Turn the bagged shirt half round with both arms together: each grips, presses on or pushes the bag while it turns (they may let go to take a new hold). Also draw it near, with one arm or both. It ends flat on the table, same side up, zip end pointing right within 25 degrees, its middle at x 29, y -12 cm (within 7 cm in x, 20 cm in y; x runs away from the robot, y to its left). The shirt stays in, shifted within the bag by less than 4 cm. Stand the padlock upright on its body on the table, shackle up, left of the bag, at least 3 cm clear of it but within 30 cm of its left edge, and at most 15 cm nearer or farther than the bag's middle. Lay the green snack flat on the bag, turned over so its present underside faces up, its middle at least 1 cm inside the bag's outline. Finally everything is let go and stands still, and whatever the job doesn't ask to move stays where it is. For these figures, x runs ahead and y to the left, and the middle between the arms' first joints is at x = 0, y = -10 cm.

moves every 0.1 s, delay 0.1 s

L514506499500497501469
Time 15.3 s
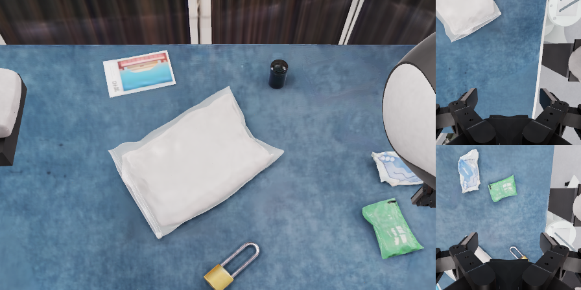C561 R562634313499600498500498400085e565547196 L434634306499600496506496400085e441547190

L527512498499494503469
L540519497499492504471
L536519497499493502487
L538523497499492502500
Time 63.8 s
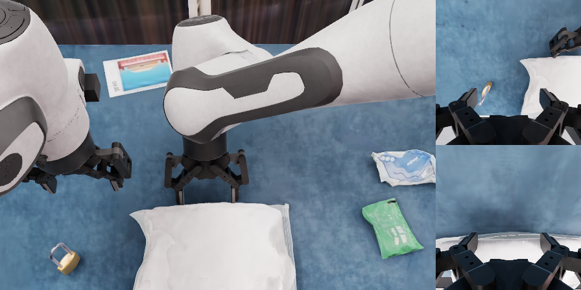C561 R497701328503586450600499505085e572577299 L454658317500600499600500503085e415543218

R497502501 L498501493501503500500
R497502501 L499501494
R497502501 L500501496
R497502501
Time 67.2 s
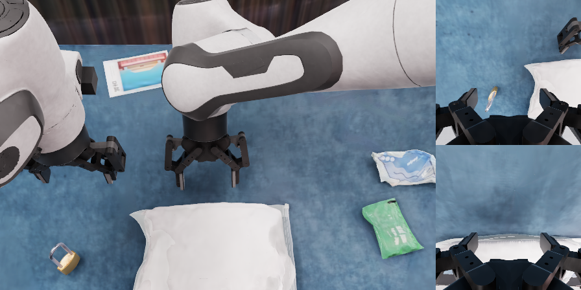C561 R497697335503586450600499506085e572577299 L452657321498600501600502501085e417542220

R500462502 L502508525498501497500
R515464497503500501493 L502509523
R528467492505498501493 L503509521
R539468486506498501494 L504509521499501497500
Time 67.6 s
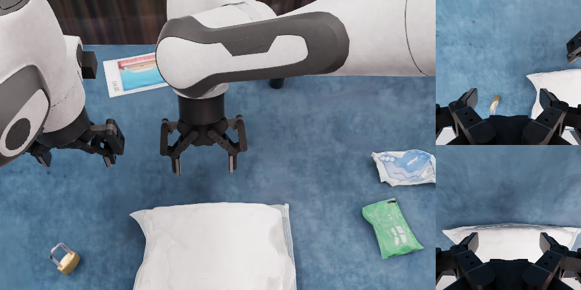C561 R497687338503587451600500507081e573574297 L451659329498600500600502501085e423541227

R548473479507497501500 L504507516499501497500
R552479476509497501500e508444442 L504505511
R553486473510497500500e501443437 L504502505
R541492476508498499500 L505500502499500497500
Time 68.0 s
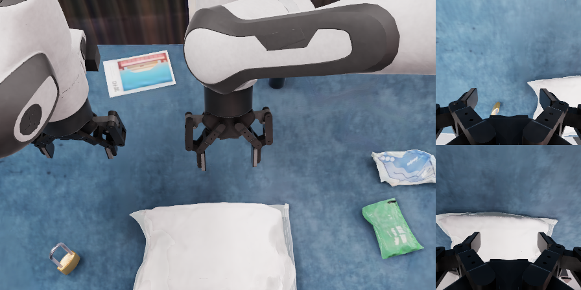C561 R510679336502590456599504512078e579564286 L450662333497600500600503500085e427540232

R542495476509498498500 L505499501500500496500
R542496477509497499500 L505499501500500496500
R547496476510497500500 L504499500500501497500
R540498479508498499500 L503500500
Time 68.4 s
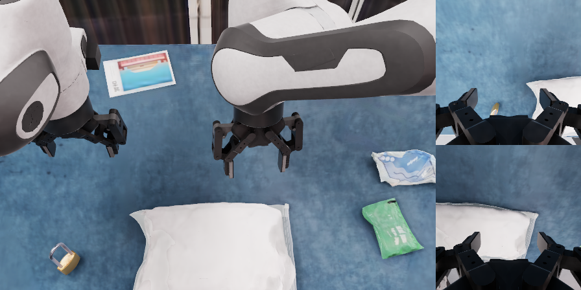C561 R520677332502593462599505516078e580554274 L451662334499600500600501500085e427540233

R545502479508499498500 L503499499
R546505479509498498500 L502499499
R550507477510498498500e419467433
R544508480509499496500e410473441
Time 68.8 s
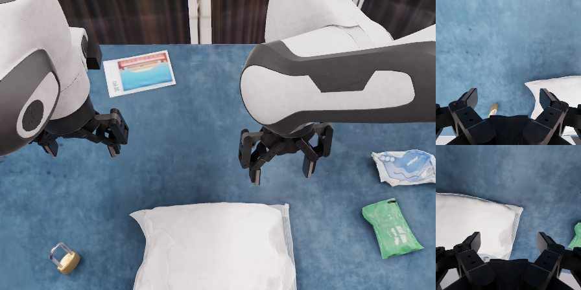C561 R529675328496595468597510520078e575547262 L452662334499600500600501500085e427540233

R554513481510498492500
R559515482511498489500
R563512484513497490500e404498449
R553508489512499491500e429501460
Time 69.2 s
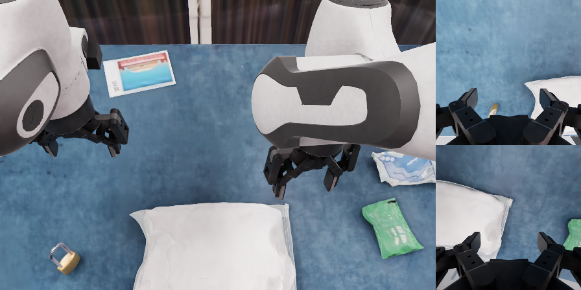C561 R538678323496596472596511524078e560542251 L452662334499600500600501500085e427540233

R553507489512499492500
R552508488512499494500
R554510485512498497500
R544508486510500497500
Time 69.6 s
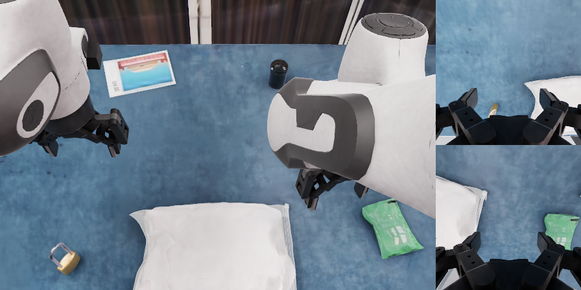C561 R553680321500598481595506530078e547542243 L452662334499600500600501500085e427540233

R546508485510500497500
R546508486510499497500
R549508485511499497500
R543506486510500497500
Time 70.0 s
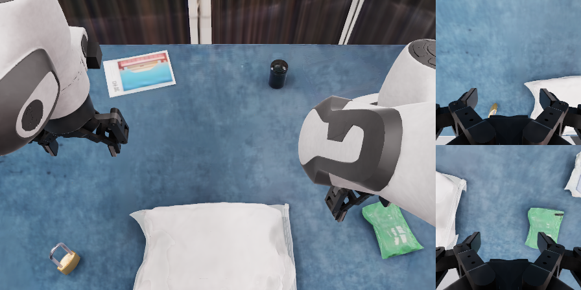C561 R563684318498599487594506533078e547542241 L452661334500600500600500500085e427540233

R539505486509500497500
R533503488508500496500
R530503490508501496500
R527502491507501496500
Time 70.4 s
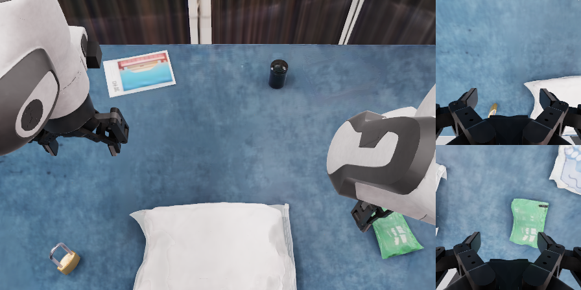C561 R572686315498600492593505536078e549541241 L452661334500600500600500500085e427540233

R524502491507502497500
R521501492506502497500
R520501493506502497500
R519501493505502497500
